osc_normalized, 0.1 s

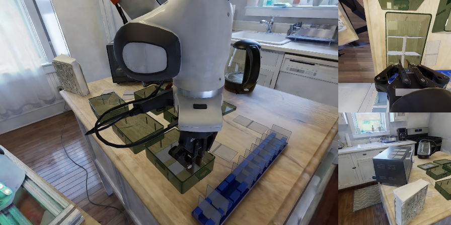R 279 -451 45, 0 0 -100, 95 -31 0, 22. Camera 9 -560 384, 71 45 -54, 52 -85 -4

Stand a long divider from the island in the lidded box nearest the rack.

[0.011, -0.008, 0.007, 0.000, 0.000, 0.000, 0.50]
